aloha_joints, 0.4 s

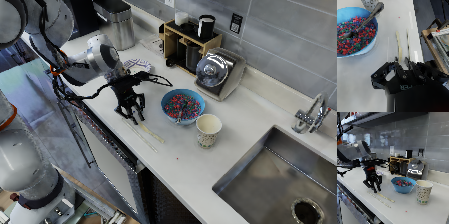R joints -18 -1 21 -147 -43 125 -39, 381 -94 20, -16 -57 -81, -96 27 1, 30. Camera -76 -512 741, 57 35 -74, 52 -85 0
[-0.310, -0.010, 0.365, -2.572, -0.757, 2.187, -0.685, 0.34]

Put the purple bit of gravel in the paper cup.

[-0.314, -0.118, 0.347, -2.566, -0.566, 2.191, -0.782, 0.34]
